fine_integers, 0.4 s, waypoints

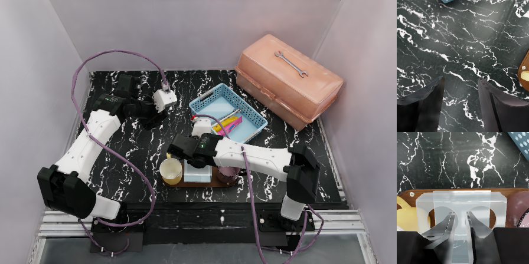R 206 15 136, 61 1 -79, -2 -100 -3, 14. L 323 159 216, 40 -56 -72, -90 -38 -21, 41. Camera -170 15 943, 51 0 -86, 0 -100 0
20587,1481,13601,-29564,407,-10054,1440,32302,15859,21606,22011,-15902,10318,4146

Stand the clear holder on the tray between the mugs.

20158,1098,11275,-30181,70,-9197,0,32317,15851,21616,22003,-15898,10323,4180
